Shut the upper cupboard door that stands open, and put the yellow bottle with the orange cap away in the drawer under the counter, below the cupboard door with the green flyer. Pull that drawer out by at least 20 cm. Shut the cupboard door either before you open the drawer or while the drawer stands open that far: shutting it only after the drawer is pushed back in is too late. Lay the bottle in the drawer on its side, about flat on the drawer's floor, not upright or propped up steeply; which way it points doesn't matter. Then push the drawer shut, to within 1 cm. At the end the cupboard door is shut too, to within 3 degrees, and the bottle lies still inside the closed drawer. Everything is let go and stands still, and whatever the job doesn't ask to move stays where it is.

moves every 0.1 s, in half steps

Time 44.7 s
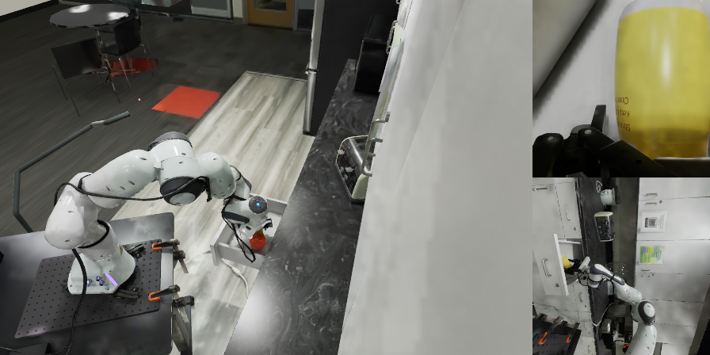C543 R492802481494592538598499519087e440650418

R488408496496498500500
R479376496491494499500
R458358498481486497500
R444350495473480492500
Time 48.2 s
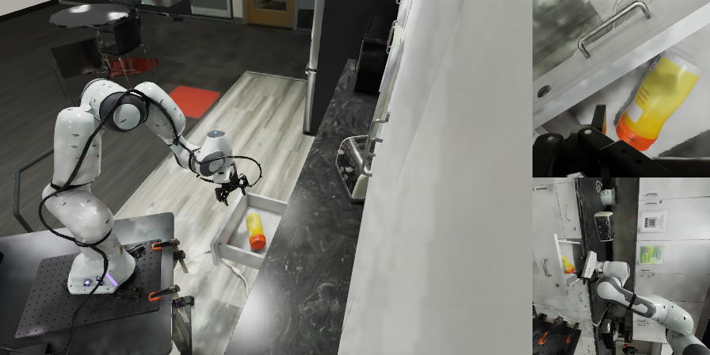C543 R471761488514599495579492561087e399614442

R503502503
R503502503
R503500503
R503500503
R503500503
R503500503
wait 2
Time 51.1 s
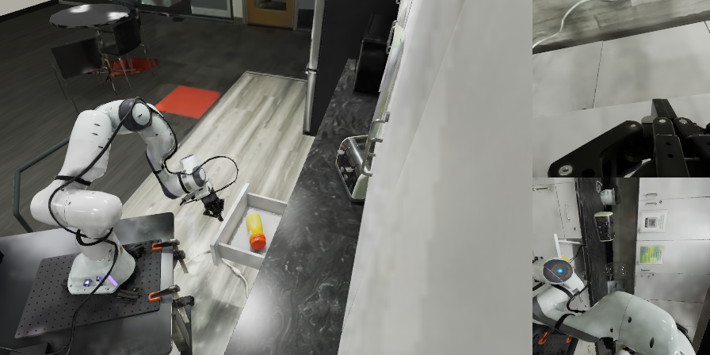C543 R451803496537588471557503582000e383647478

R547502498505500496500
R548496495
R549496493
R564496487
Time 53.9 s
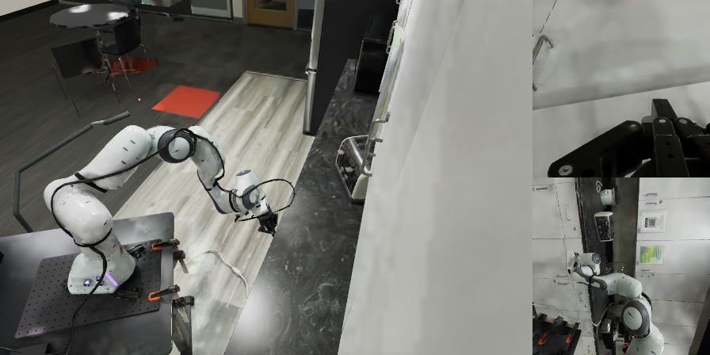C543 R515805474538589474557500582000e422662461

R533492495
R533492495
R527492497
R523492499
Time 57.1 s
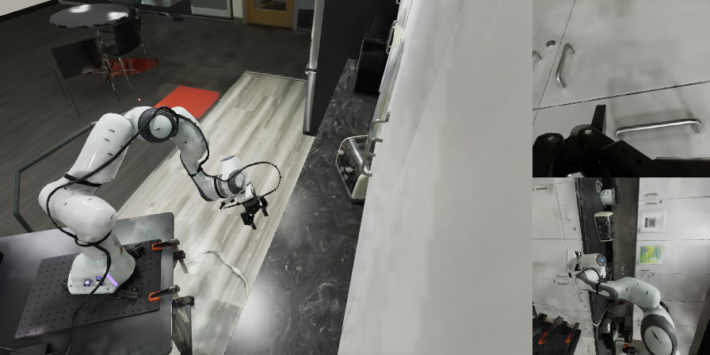C543 R499789479538588473557501582087e410645465

R504504500
R505504502
R505504502
R505504502
R505504502
R503504503
R503504503
R503504503
R503504503
R503504503
R503504503
R503504501
R503504501
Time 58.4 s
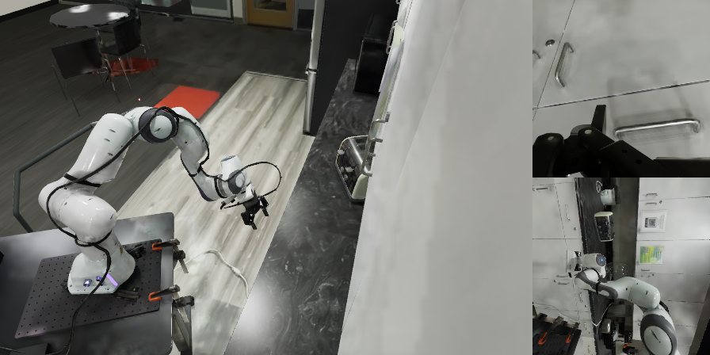C543 R500790479539588472557501582087e410645465

hold
hold
hold
hold
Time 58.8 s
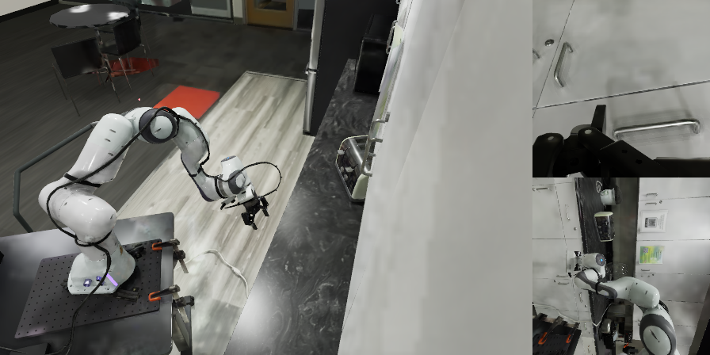C543 R500790479539588472557501582087e410646465

hold
hold
hold
hold
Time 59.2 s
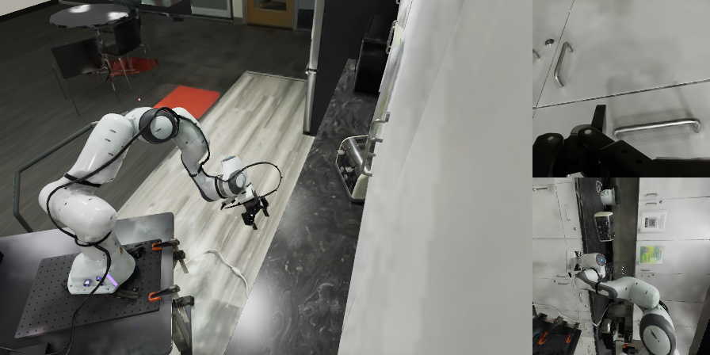C543 R500790479539588472557501582087e410646465

hold
hold
hold
hold
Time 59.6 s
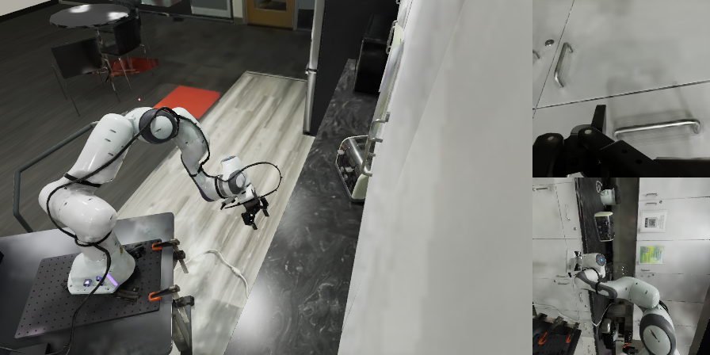C543 R500790479539588472557501582087e410646465

hold
hold
hold
hold
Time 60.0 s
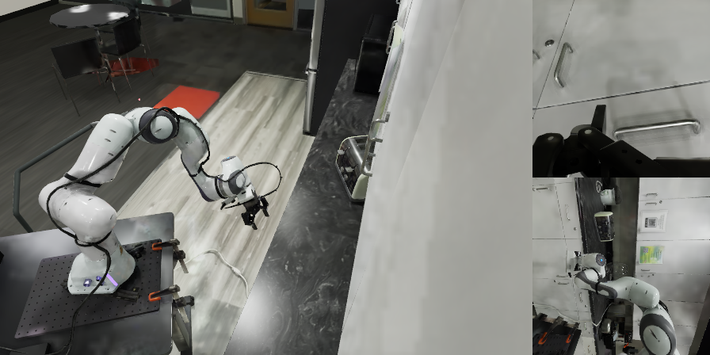C543 R500790479539588472557501582087e410646465

done
